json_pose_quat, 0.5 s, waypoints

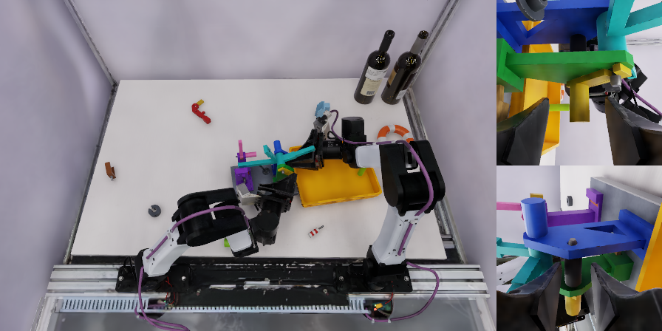R 332 -98 105, 16 95 -26, 6 -27 -96, 30. L 264 -87 101, 97 -24 0, -1 -4 100, 52. Camera -170 12 970, 49 3 -87, 1 -100 -3
{"right": {"position": [0.332, -0.098, 0.105], "rotation": [0.602, -0.794, 0.028, -0.083], "gripper": 0.030}, "left": {"position": [0.264, -0.087, 0.101], "rotation": [0.546, 0.565, 0.427, 0.447], "gripper": 0.052}}

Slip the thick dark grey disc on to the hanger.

{"right": {"position": [0.331, -0.159, 0.123], "rotation": [0.607, -0.792, 0.028, -0.063], "gripper": 0.031}, "left": {"position": [0.257, -0.083, 0.103], "rotation": [0.549, 0.563, 0.426, 0.448], "gripper": 0.053}}
